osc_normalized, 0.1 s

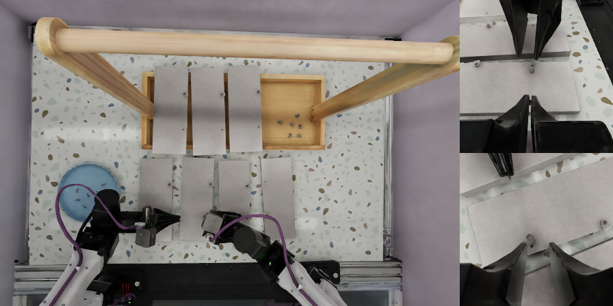R 196 -6 52, 30 79 -53, 92 -38 -4, 26. L 198 94 73, -7 -98 -18, -100 7 2, 4. Camera 378 -20 900, 1 -6 -100, -2 -100 5

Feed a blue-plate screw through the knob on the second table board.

[0.001, -0.007, -0.017, 0.048, 0.006, 0.090, 0.41, 0.000, 0.000, 0.000, 0.000, 0.000, 0.000, 1.00]
